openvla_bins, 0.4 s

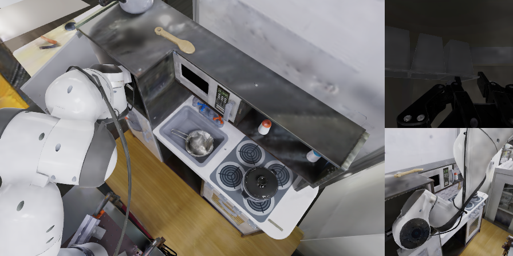R -180 -229 1040, 59 -26 77, -70 -63 32, 32. Camera 952, 0 -45 -89

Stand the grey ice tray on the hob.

128 128 128 128 128 128 92
